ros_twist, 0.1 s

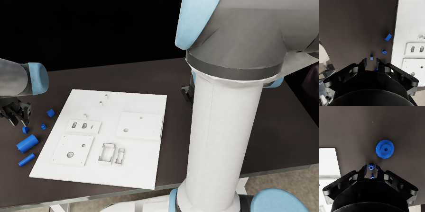R 467 -231 33, 0 0 -100, -28 -96 0, 29. L 476 383 61, -1 0 -100, -26 -97 0, 32. Camera -127 -14 708, 67 -8 -74, -15 -99 -2

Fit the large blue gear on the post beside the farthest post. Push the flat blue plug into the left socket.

right_twist: {linear: {x: 0.014, y: -0.019, z: 0.081}, angular: {x: 0.00, y: 0.01, z: 0.02}}
right_gripper: {position: 0.032}
left_twist: {linear: {x: 0.000, y: 0.000, z: 0.000}, angular: {x: 0.00, y: 0.00, z: 0.00}}
left_gripper: {position: 0.031}
